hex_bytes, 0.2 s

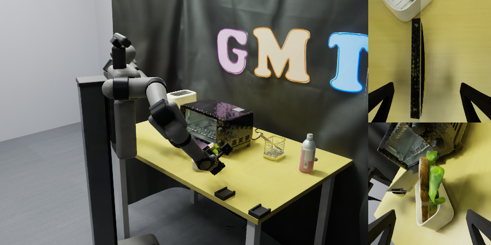R 123 746 1577, 5 21 98, 65 73 -19, 80. L -67 745 1853, 32 87 -38, -76 -1 -65, 78. Camera 851, 0 34 94, 100 0 0

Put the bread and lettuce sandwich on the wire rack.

8008008008008008001B471276A6977EE8027E0210
